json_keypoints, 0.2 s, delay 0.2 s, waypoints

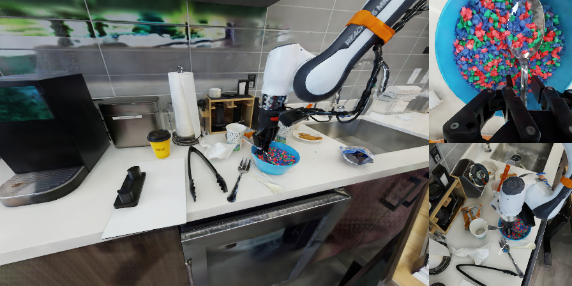R 497 243 62, -1 1 -100, -10 99 1, 33. Camera 186 667 370, 74 -47 -49, -54 -84 0
{"arm": {"points": [497.9, 242.1, 181.7, 499.9, 217.0, 61.5, 494.6, 269.2, 62.0]}}

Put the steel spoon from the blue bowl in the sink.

{"arm": {"points": [497.1, 241.8, 181.1, 499.0, 218.1, 61.0, 494.1, 266.8, 61.2]}}
